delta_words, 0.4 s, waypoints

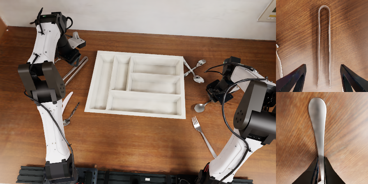R 363 781 353, -1 100 2, 50 2 -87, 9. L -302 721 515, 0 100 3, 84 1 -55, 55. Camera 794, 2 90 45, 100 -2 0

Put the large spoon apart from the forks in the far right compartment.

R left 1 up 14 near 9 tipnear 2 close 9 L left 2 down 16 near 2 tipnear 1 close 1
